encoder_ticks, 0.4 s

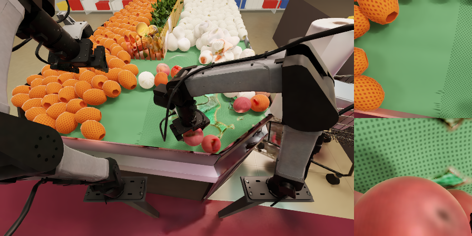R joints 60 111 84 -70 7 33, 184 1 38, 5 -16 -99, 45 -88 16, 86. L joints 11 76 99 -84 5 10, 274 318 275, 47 1 -88, 0 -100 -1, 94. Camera -121 36 511, 63 4 -78, 1 -100 -4
2726,3306,3008,1252,2129,2418,86,2178,2916,3170,1092,2107,2164,94

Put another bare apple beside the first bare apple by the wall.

2727,3349,2946,1359,2126,2421,81,2178,2916,3170,1092,2107,2164,94
